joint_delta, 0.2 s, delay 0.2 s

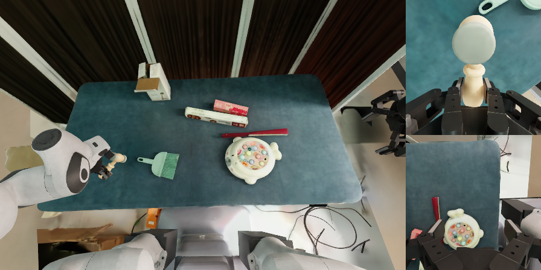R joints -7 -34 -16 -133 -10 100 26, 337 -428 412, 0 -2 -100, -100 -2 0, 85. L joints 9 -13 24 -165 18 153 12, 302 426 111, -1 5 -100, -66 -75 -3, 28. Camera 131 -4 849, 42 3 -91, 2 -100 -3

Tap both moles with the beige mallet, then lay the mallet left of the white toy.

L495605547529435579600472
